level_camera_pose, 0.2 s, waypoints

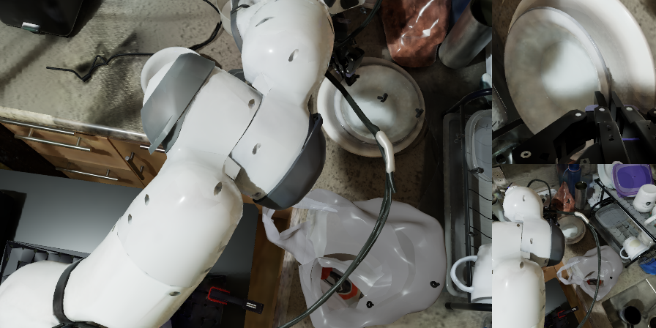R 218 983 483, 42 79 -45, -54 62 57, 9. Camera 1036, 0 96 28, 100 0 0
R555746371542579455446562557009

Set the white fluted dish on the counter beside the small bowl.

R554739371547572450450569552000
